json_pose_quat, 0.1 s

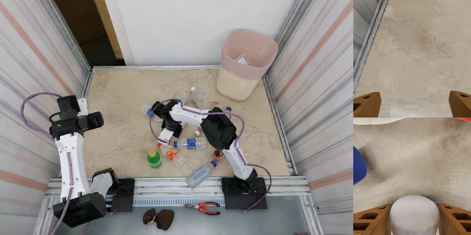R 269 28 20, 0 0 -100, 45 89 0, 38. L 230 377 237, 53 17 -83, 30 -95 0, 63. Camera -166 0 962, 49 0 -87, -1 -100 -1
{"right": {"position": [0.269, 0.028, 0.020], "rotation": [0.000, 0.234, 0.972, -0.002], "gripper": 0.038}, "left": {"position": [0.230, 0.377, 0.237], "rotation": [0.045, -0.945, -0.144, -0.290], "gripper": 0.063}}

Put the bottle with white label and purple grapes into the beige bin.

{"right": {"position": [0.263, 0.009, 0.073], "rotation": [0.006, 0.259, 0.966, -0.003], "gripper": 0.034}, "left": {"gripper": 0.064}}
